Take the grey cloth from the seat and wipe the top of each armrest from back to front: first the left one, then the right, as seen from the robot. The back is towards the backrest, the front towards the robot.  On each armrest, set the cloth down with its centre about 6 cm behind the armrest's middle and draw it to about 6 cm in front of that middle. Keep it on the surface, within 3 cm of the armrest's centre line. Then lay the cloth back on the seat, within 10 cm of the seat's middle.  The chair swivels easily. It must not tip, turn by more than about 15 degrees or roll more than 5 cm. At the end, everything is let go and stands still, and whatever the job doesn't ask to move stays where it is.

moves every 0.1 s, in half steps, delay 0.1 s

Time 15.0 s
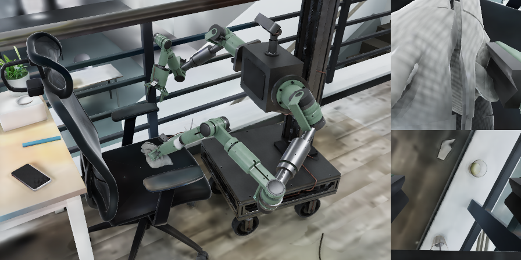C534 R445786742475596491418483554077e481769787 L462749568439565546561501580046e571722486

L527540420503528497500e545522487
L518548457503514497500
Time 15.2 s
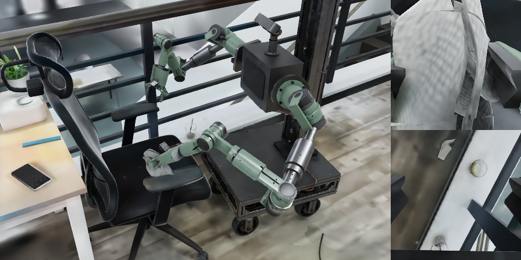C534 R445786742475596491418483554077e481769787 L465751558445564553570501571046e578722483

L507548488
L503536497
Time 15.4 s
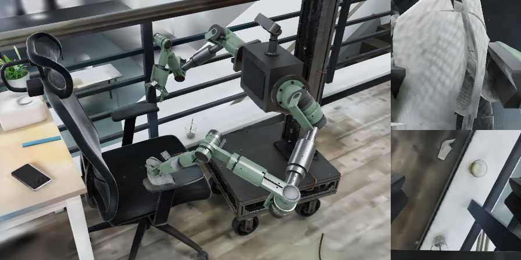C534 R445786742475596491418483554077e481769787 L466756554447564555572500569046e581724483

L501526498
L500514500
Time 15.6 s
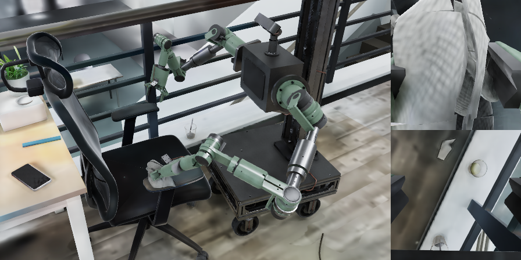C534 R445786742475596491418483554077e481769787 L467760554447564556572500569046e582726483

hold
hold
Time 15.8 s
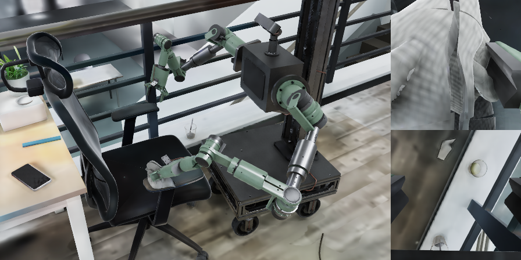C534 R445786742475596491418483554077e481769787 L466760554447564556572500569046e582726483

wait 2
L514500507
L529500513
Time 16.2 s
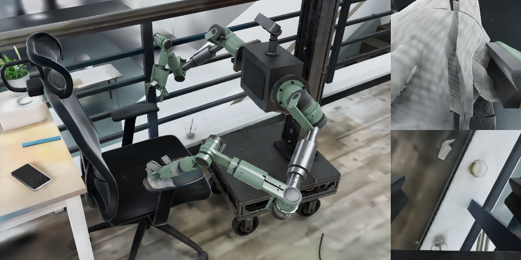C534 R445786742475596491418483554077e481769787 L467760554447564556572500569046e582726483

L543500518
L549500522
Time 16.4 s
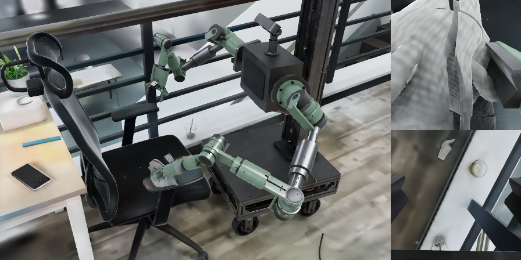C534 R445786742475596491418483554077e481769787 L470760557447564556572500569046e585726482

L552502521
L552504521
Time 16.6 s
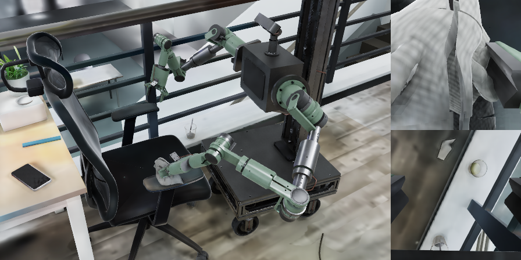C534 R445786742475596491418483554077e481769787 L476760559447564556572500569046e589726481

L550504520
L551504519e536506494
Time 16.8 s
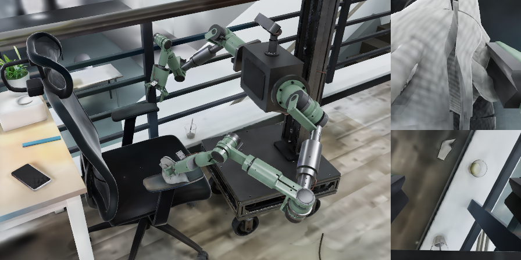C534 R445786742475596491418483554077e481769787 L481760561447564556572500569046e593725480

L554504522e536508496
L553502524
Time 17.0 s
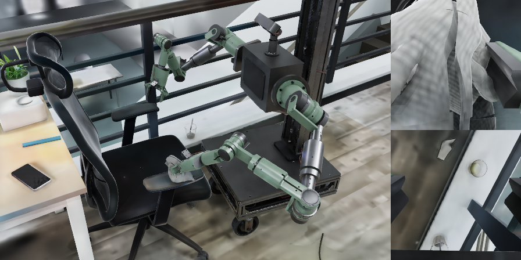C534 R445786742475596491418483554077e481769787 L487760564447564556572500569046e597725479

L544502518
L538504514
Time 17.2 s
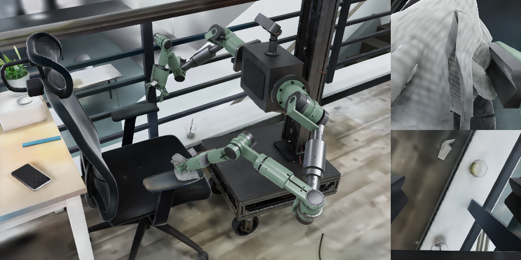C534 R445786742475596491418483554077e481769787 L492760566447564556573500569046e600725478

L521502508
L506502502
